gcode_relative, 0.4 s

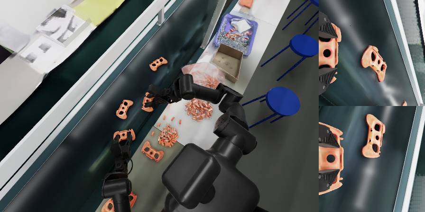R 479 -214 70, 57 31 -76, 48 -88 0, 43. L 447 64 35, 67 -46 -59, -56 -83 0, 59. Camera 164 23 1018, 22 -26 -94, -75 -66 0

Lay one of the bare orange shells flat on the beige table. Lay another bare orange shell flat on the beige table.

T1 G91 G1 X0.0 Y0.0 Z0.0 A0.0 B0.0 C0.0 S28.0
T2 G91 G1 X0.3 Y-0.4 Z-2.7 A0.0 B-0.4 C-0.4 S28.4
